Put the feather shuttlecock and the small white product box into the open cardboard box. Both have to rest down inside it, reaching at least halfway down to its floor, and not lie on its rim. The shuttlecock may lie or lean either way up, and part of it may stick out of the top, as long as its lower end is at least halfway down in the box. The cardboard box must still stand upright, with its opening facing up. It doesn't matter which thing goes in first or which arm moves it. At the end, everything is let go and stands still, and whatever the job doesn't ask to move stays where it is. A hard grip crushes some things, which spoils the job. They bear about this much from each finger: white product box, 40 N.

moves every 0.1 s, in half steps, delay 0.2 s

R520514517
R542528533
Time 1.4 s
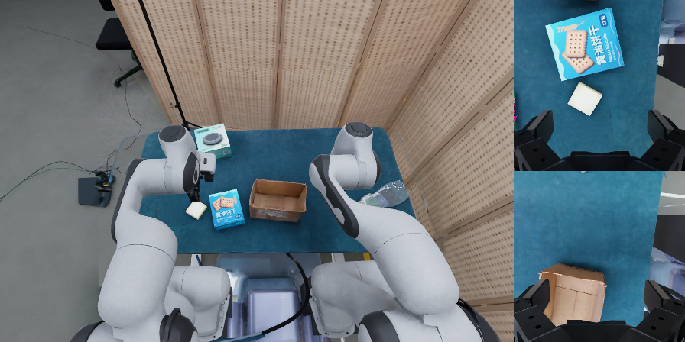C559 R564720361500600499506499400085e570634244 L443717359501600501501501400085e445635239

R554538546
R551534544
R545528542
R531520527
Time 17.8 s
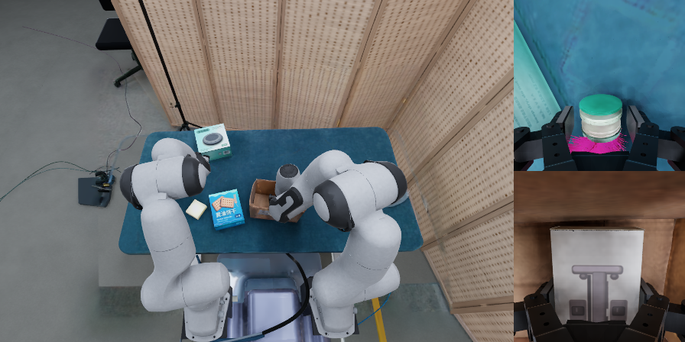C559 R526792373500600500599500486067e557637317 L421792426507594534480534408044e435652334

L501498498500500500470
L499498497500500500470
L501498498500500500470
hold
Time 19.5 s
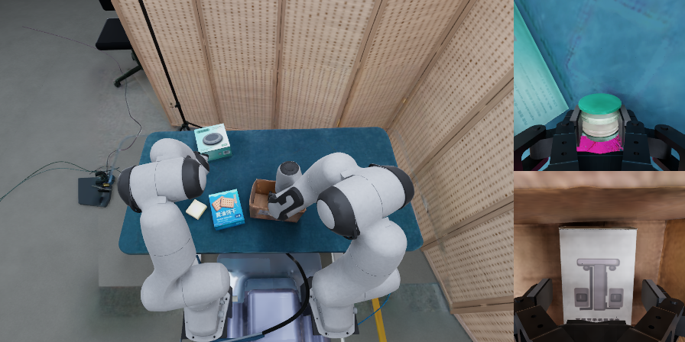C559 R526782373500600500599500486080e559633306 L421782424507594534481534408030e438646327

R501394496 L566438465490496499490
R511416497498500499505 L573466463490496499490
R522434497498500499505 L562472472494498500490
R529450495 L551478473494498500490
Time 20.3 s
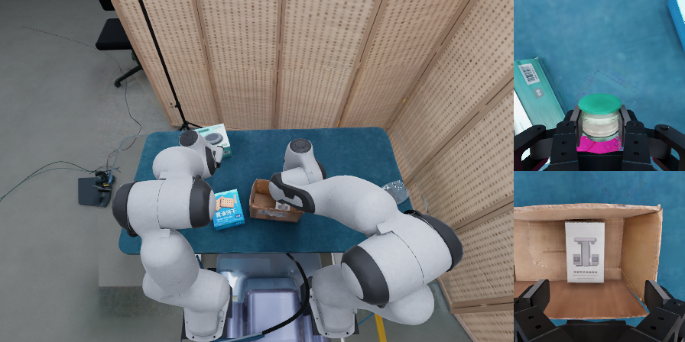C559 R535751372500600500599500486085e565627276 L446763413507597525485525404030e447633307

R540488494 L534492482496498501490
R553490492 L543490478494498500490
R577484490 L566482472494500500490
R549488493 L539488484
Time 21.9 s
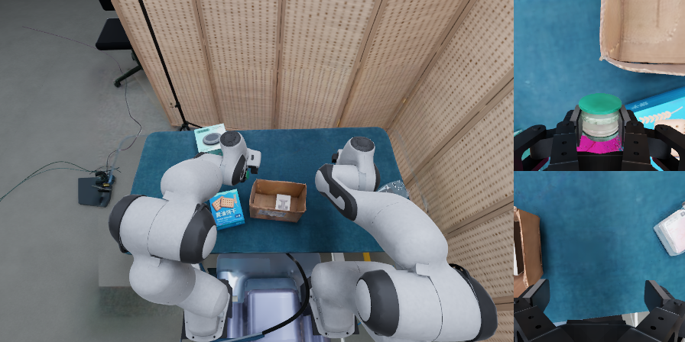C559 R579742366500600500599500486085e570629258 L485754395508599514489515402030e450629293

R540490494 L557486475494498500490
R535492495 L559486475494498500490
R527494496 L564484473494498500490
R511498497 L564484473494498500490
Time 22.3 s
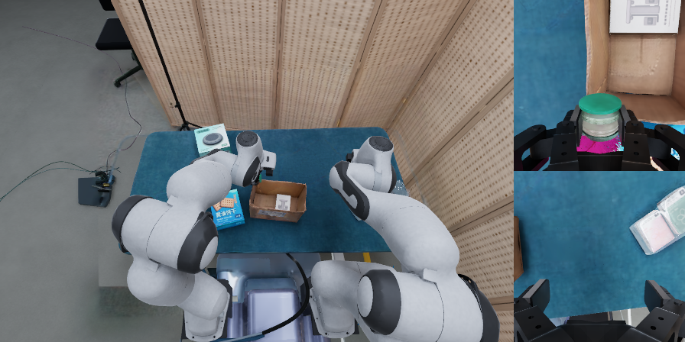C559 R589739365500600500599500486085e571630256 L499751389508599510490511401030e451629291

L561484474
L561486474494498498490
R504498499 L561488474494498498490
R504498499 L564490473494498500490
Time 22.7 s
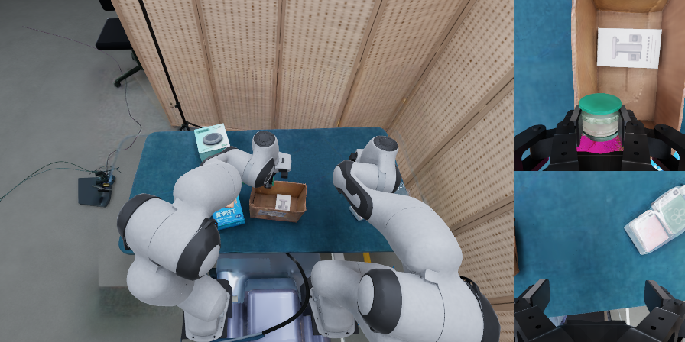C559 R590739365499600500599501486085e571630256 L510748383508599508491508401030e453629290

L563496477494498500490
L553500480494498500490
L540502486494498500490
L533500490
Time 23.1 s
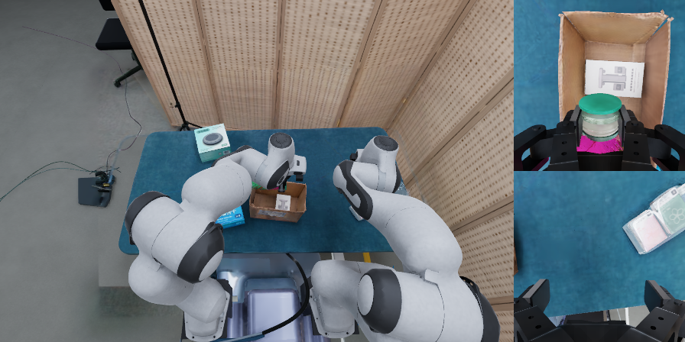C559 R591739365500600500599500486085e571630256 L525746377508600504492504400030e456629290

L528498491496498499490
L522506492
L515512494
L513514498496500499490
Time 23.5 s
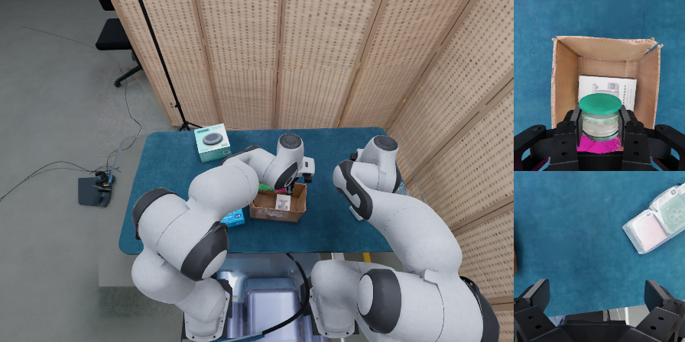C559 R591739364500600500599500486085e571630256 L530746374508600502494502400030e458630292

L513512498
L513510498
L511510497498500499490
L511508497
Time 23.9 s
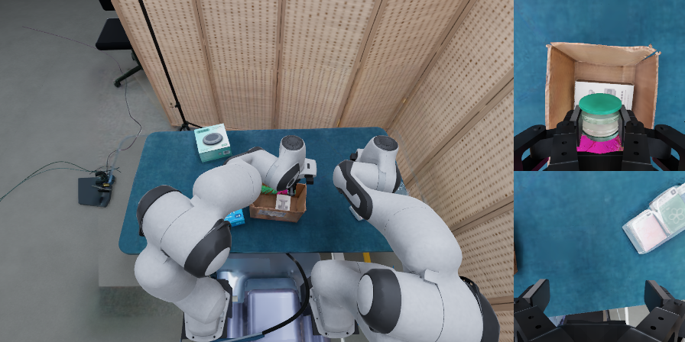C559 R591739364500600500599500486085e571630256 L532749374508600500494501400030e459630294

L506504502
L504500501
hold
hold
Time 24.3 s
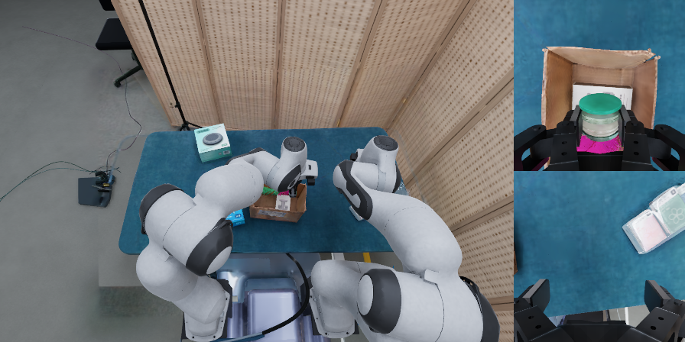C559 R591739364500600500599500486085e571630256 L533750373509600500494500400030e460631294

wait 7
L501520503497496501490
L501538503498494499490
L503560503
L501568503
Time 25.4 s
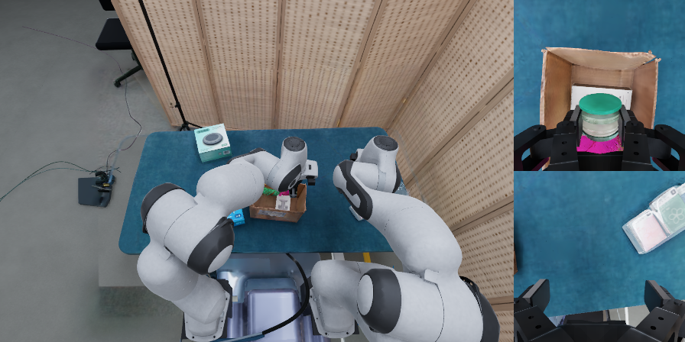C559 R591739364500600500599500486085e571630256 L533752373508600499495499400030e461631296

L500548500
L501546503
L499544502
L498552499
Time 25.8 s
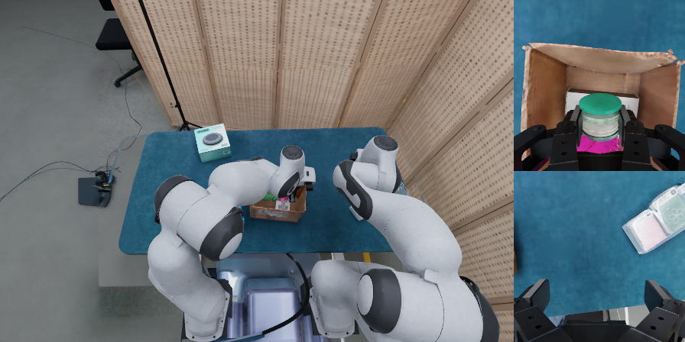C559 R591739364500600500599500486085e571630256 L533764374509600498496499400030e465634302

L499544502
L501528503
L499524502
L499522502
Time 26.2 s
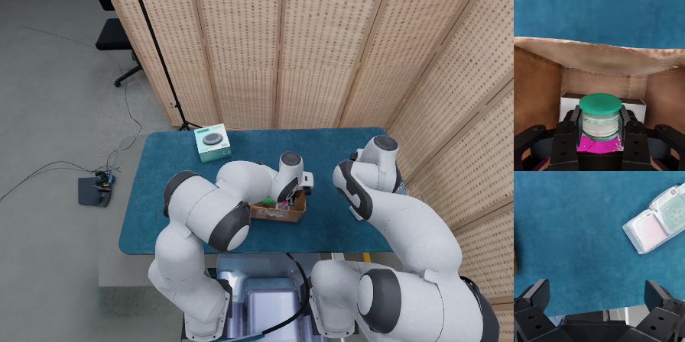C559 R591739364500600500599500486085e571630256 L533774373509600498496499400030e469637307

L499518502
L499514502
L499514502
L499514502
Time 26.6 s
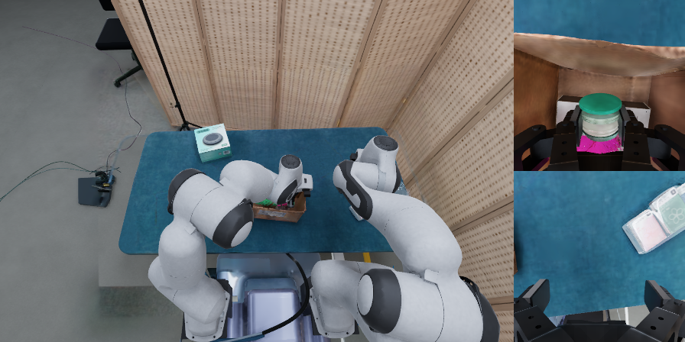C559 R591739364500600500599500486085e571630256 L533778373509600498497499400030e470639310

L501514503
L501510503
L499504502502500501516
L499500502502498501516
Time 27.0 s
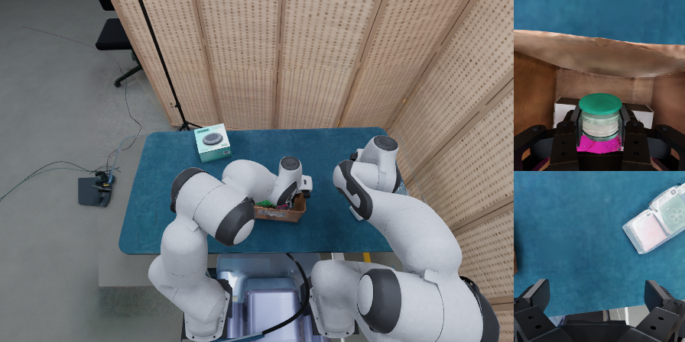C559 R591739364500600500599500486085e571630256 L533781373509600498496499400030e471640311

L497498501502498501516
L498498499500500500509
hold
hold
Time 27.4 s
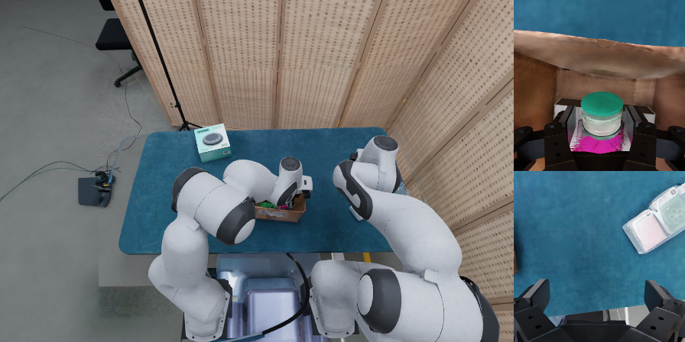C559 R591739364500600500599500486085e571630256 L534781374509600499497499400046e471640311

hold
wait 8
L500476500
L500454500
L500418500
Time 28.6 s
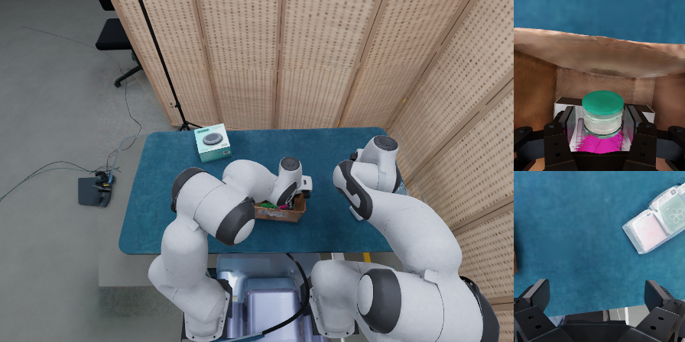C559 R591739364500600500599500486085e571630256 L533780374509600499497499400046e470639309

L501404498
L501396498501500503539
L500396500501500504539
L497400501500500506536
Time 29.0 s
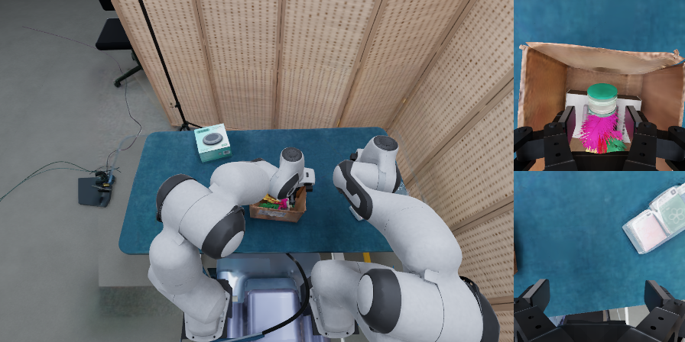C559 R591739364500600500599500486085e571630256 L534763374509600499497499400048e465634302

L497400501499500508527
L499422502501500509518
L499440502500500506509
L501478503
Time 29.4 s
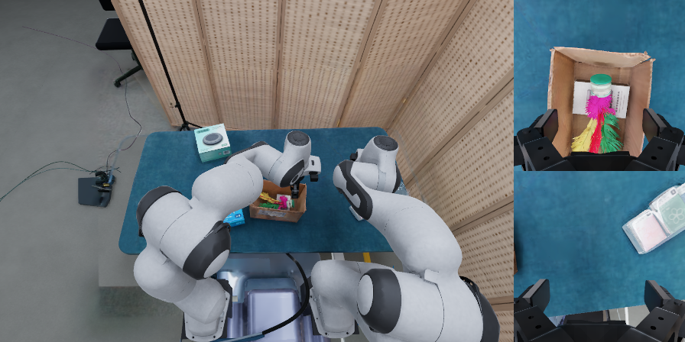C559 R591739364500600500599500486085e571630256 L533739373505600500497500400085e459630292

L499496502
L499504502
hold
L503500503
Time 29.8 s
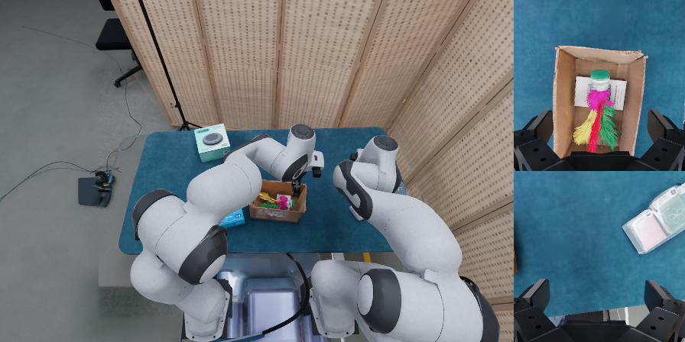C559 R591739364500600500599500486085e571630256 L533736373503600499497499400085e458629290

L501502503
hold
hold
hold
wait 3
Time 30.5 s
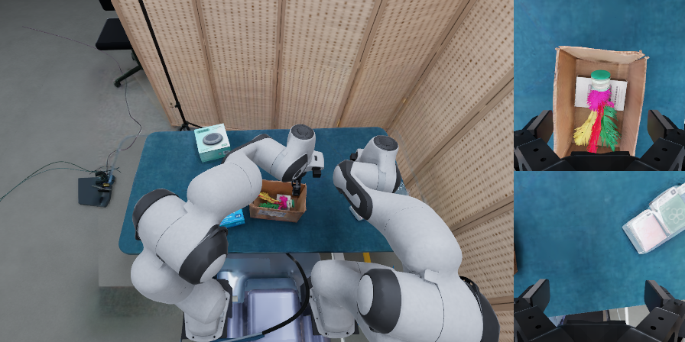C559 R591739364500600500599500486085e571630256 L533737374503600499497499400085e458629290

hold
hold
hold
hold
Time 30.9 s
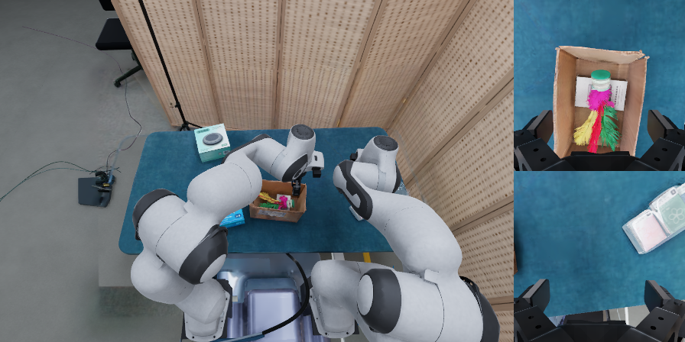C559 R591739364500600500599500486085e571630256 L533737374503600499497499400085e458629290

hold
hold
hold
hold
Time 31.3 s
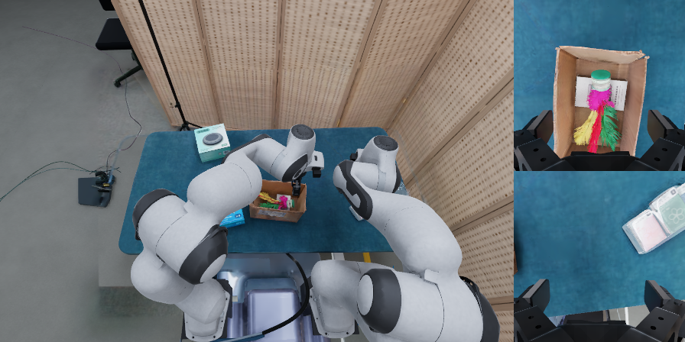C559 R591739364500600500599500486085e571630256 L533737374503600499497499400085e458629290

hold
hold
hold
hold
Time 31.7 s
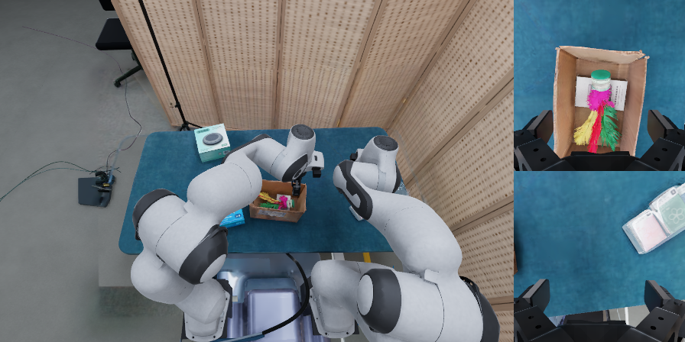C559 R591739364500600500599500486085e571630256 L533737374503600499497499400085e458629290

done
